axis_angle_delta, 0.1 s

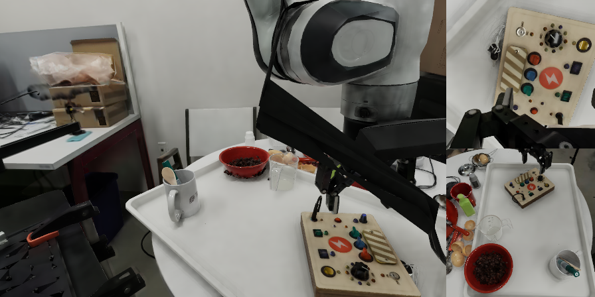R 552 -239 127, 3 -1 -100, -79 62 -3, 83. Camera 161 -367 399, 58 71 -38, 75 -65 -7

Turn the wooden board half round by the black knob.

position: 2.8 3.2 3.7; rotation: 0.34 0.94 0.07 1.4; gripper: 8.3
